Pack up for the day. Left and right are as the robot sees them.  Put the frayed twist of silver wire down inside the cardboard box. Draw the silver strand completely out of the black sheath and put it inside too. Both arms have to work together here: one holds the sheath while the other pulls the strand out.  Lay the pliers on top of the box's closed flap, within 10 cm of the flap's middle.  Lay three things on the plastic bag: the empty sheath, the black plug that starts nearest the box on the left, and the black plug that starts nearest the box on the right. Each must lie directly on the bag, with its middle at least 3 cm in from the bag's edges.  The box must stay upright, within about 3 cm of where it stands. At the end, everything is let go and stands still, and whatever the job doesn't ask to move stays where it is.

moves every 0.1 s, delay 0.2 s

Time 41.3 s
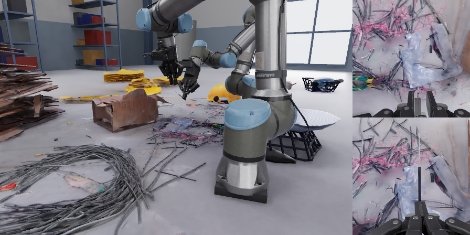C515 R510559557470585456418500557002 L497538539515597521418500557020

L502512504
L506534510
L509544512
L507529507
L503509502
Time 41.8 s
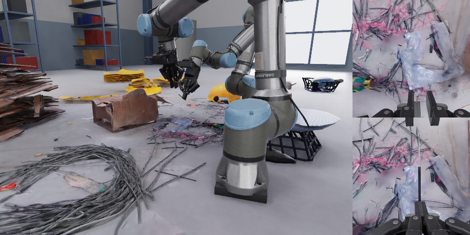C515 R510559558470585456418500557002 L498544541514597522418499557020

hold
hold
hold
L501501500500500500480
L500501500500500500480
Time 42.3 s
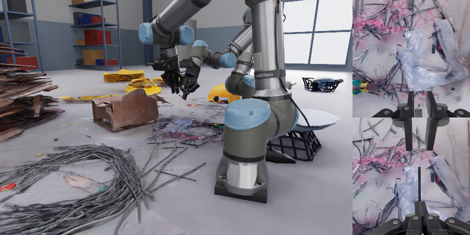C515 R510559558470585456418500557002 L499549542514597522418500557020

L500501500500500500480
L500500501500500500495
hold
hold
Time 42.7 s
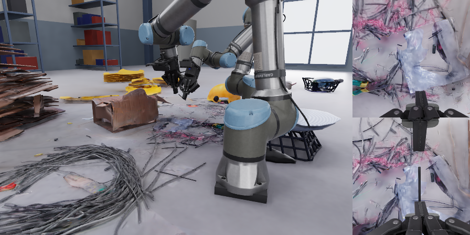C515 R510559558470585456418500557002 L500549542515597522418500557001

L496496496
L494493492
L490489486
L489487484
L486485479
L485483477
